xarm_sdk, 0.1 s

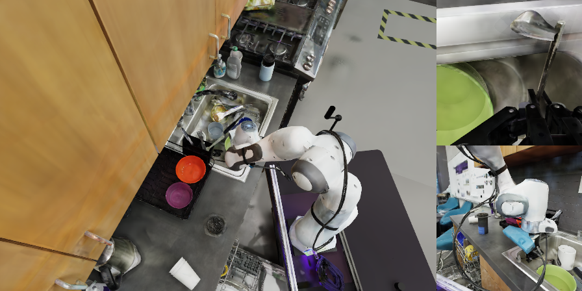R 388 289 111, -5 15 -99, -82 55 12, 8. Camera -182 421 1445, 45 -4 -89, -10 -99 0
arm.set_servo_cartesian([388.4, 289.4, 111.3, 173.0, 5.4, -124.5])
arm.set_gripper_position(75)

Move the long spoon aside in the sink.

arm.set_servo_cartesian([388.9, 290.2, 113.5, 172.9, 5.5, -124.4])
arm.set_gripper_position(3)
